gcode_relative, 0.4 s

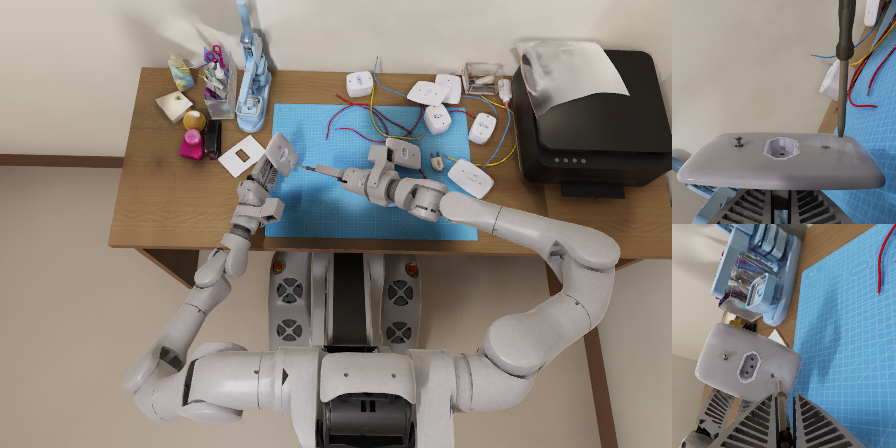R 543 78 132, 46 73 -51, 12 -62 -78, 12. L 610 213 96, 95 -30 -1, -15 -44 -89, 12. Camera -15 55 1252, 34 -1 -94, 1 -100 2

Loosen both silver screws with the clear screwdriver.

T1 G91 G1 X0.3 Y-0.1 Z-0.4 A0.0 B0.0 C0.0 S0.0
T2 G91 G1 X-1.0 Y-0.3 Z-1.8 A0.0 B0.0 C0.0 S0.0
